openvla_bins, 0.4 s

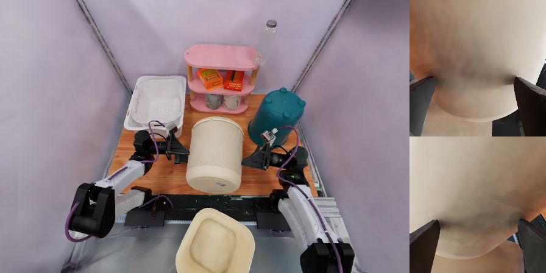R 158 104 655, -97 -19 13, 10 16 98, 85. L -71 80 678, 100 -1 0, 0 -49 -87, 85. Camera 859, -2 -51 -86

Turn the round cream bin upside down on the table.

136 122 141 48 125 152 255 137 119 142 49 111 133 255
